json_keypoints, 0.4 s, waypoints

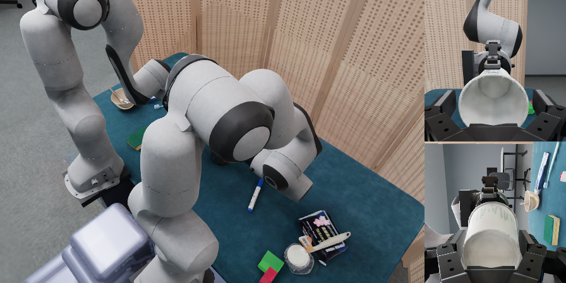R 344 -50 239, -7 100 -1, 0 -1 -100, 59. L 337 4 245, 8 -100 2, -100 -8 0, 85. Camera -122 -538 1010, 41 48 -77, 76 -65 0
{"right": {"points": [351.7, -170.1, 240.3, 343.8, -50.1, 278.8, 343.5, -50.7, 200.1]}, "left": {"points": [327.7, 123.4, 242.6, 284.9, -0.3, 244.9, 389.2, 7.9, 245.3]}}

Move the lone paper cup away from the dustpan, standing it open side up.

{"right": {"points": [351.7, -170.1, 240.3, 343.7, -50.1, 278.9, 343.4, -50.7, 200.0]}, "left": {"points": [329.3, 105.1, 241.8, 286.1, -18.6, 241.8, 390.7, -10.6, 242.1]}}
